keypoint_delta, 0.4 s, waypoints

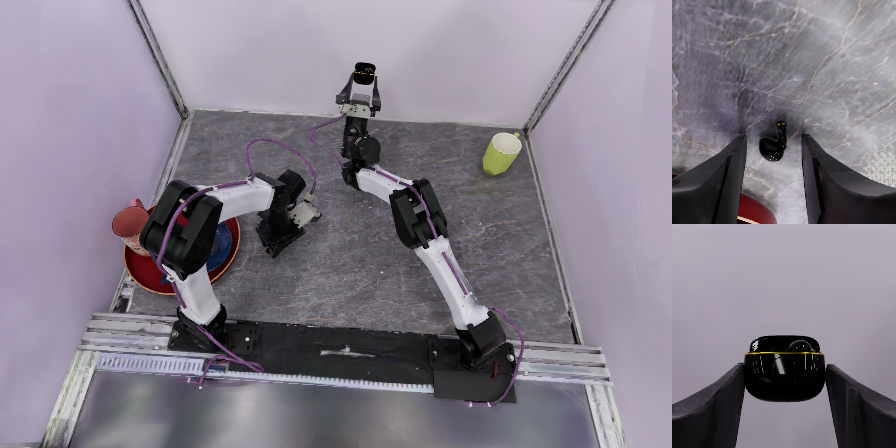R 75 644 797, 13 -67 73, 98 -1 -18, 54. L -164 906 448, 1 100 1, 58 0 -81, 35. Camera 919, 1 87 50, 100 -1 0

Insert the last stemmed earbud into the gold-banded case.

R500498499540499492459499508 L499502498479500527519500470
